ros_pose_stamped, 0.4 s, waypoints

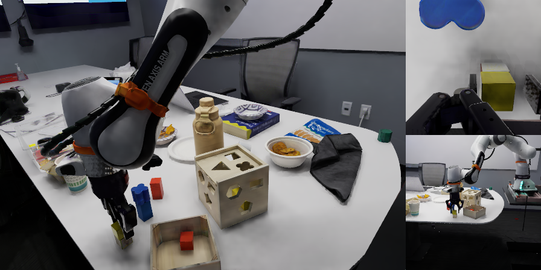R 559 402 46, -1 -1 -100, -100 0 1, 51. Camera 78 555 481, 68 -60 -42, -69 -72 -8
pose: {position: {x: 0.5594, y: 0.4024, z: 0.0461}, orientation: {x: 0.707, y: -0.707, z: 0.000, w: 0.007}}
gripper: {position: 0.0511}

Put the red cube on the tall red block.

pose: {position: {x: 0.5636, y: 0.4047, z: 0.0531}, orientation: {x: 0.705, y: -0.709, z: 0.003, w: 0.002}}
gripper: {position: 0.0503}
